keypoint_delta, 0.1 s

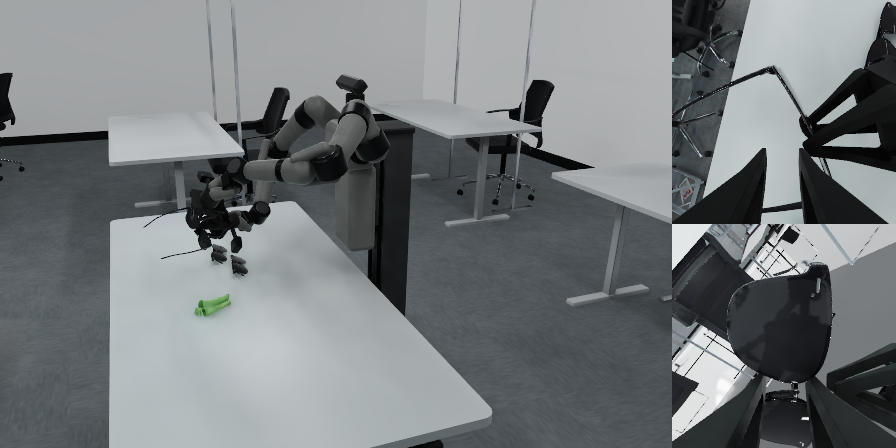R -425 648 1730, -68 -3 -73, 51 -74 -44, 28. L -426 599 1702, -55 73 42, 81 33 48, 23. Base. Camera 840, 0 34 94, 100 0 0

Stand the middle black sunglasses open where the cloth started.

R500500500502497498498503502 L522512500489494497500501493 B500500500
